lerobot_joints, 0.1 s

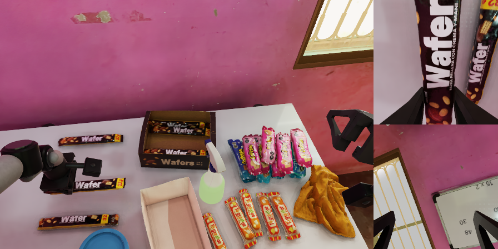R joints 39 64 126 -141 14 -51 -72, 281 -266 415, 92 2 -39, 12 93 34, 89. L joints -81 64 -93 -89 9 10 -58, 408 338 83, 0 -1 -100, -100 5 0, 32. Camera 11 62 778, 64 -8 -77, -13 -99 0
{"right_j1.pos": 39.5, "right_j2.pos": 64.2, "right_j3.pos": 125.7, "right_j4.pos": -140.9, "right_j5.pos": 14.3, "right_j6.pos": -51.2, "right_j7.pos": -72.3, "right_grip.pos": 99, "left_j1.pos": -80.9, "left_j2.pos": 63.5, "left_j3.pos": -92.6, "left_j4.pos": -88.8, "left_j5.pos": 9.4, "left_j6.pos": 9.7, "left_j7.pos": -57.8, "left_grip.pos": 35}

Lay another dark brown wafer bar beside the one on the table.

{"right_j1.pos": 39.6, "right_j2.pos": 63.7, "right_j3.pos": 125.5, "right_j4.pos": -140.9, "right_j5.pos": 13.8, "right_j6.pos": -51.8, "right_j7.pos": -71.8, "right_grip.pos": 99, "left_j1.pos": -78.6, "left_j2.pos": 64.7, "left_j3.pos": -93.7, "left_j4.pos": -88.2, "left_j5.pos": 8.1, "left_j6.pos": 8.1, "left_j7.pos": -54.5, "left_grip.pos": 31}
